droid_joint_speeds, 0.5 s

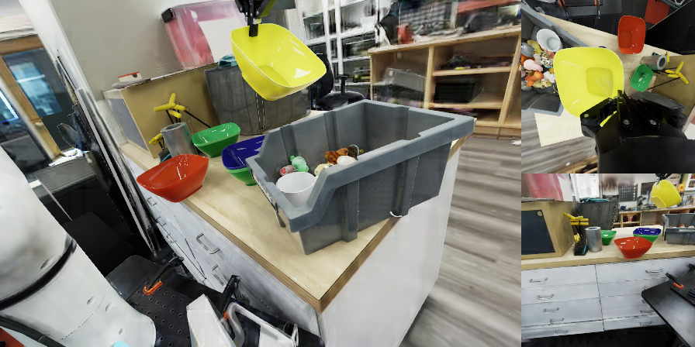R joints -12 0 -7 -95 21 93 -7, 549 -92 391, 8 35 -93, 24 90 36, 3. Camera -20 -419 357, 72 52 -46, 47 -85 -22

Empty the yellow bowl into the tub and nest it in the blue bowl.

[0.26, -0.21, 0.31, -0.63, -0.75, 0.52, -0.15, 0.99]
